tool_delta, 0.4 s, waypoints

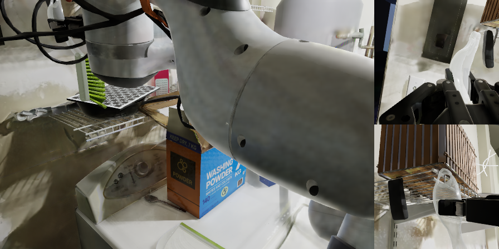R -283 -15 610, -86 -12 50, 51 -24 82, 20. Camera 585, 0 34 94, 100 0 0

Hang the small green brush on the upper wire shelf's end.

R508519553494504505480
